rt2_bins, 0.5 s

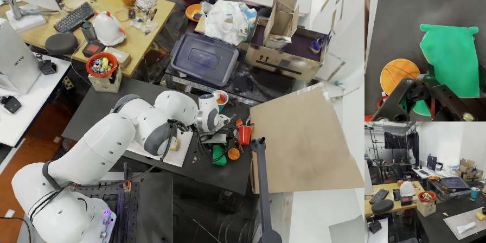R 321 -546 35, -50 -23 -84, 15 93 -35, 53. Camera -101 -346 1213, 46 -1 -89, -2 -100 0

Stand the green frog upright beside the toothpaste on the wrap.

0 130 131 139 128 128 128 216
